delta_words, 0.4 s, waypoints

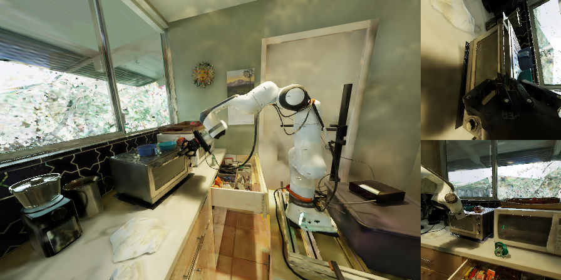R -206 266 800, -85 48 -22, -53 -82 23, 18. Camera 503, -1 22 98, 100 5 0

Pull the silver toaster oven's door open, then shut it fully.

R left 2 down 1 away 1 tipaway 1 open 40
